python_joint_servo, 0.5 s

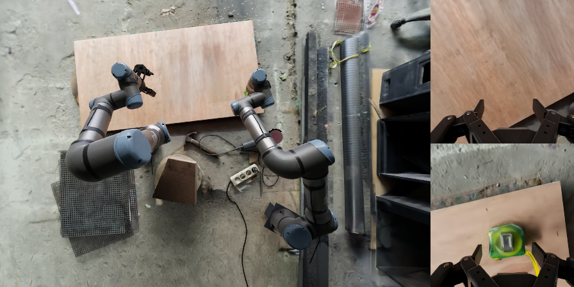R joints -39 -150 -62 -58 90 117, 611 57 76, 0 0 -100, -92 -39 0, 88. L joints -42 -78 -148 -45 90 43, 289 595 211, 0 0 -100, 7 -100 0, 87. Camera 181 68 1331, 3 2 -100, 47 -88 -1
right.servo_j([-0.688, -2.621, -1.089, -1.004, 1.574, 2.045])
right.gripper.move(0.088)
left.servo_j([-0.734, -1.355, -2.583, -0.778, 1.571, 0.759])
left.gripper.move(0.087)

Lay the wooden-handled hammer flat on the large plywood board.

right.servo_j([-0.653, -2.361, -1.416, -0.936, 1.573, 1.720])
left.servo_j([-1.386, -1.369, -2.653, -0.693, 1.571, 0.904])
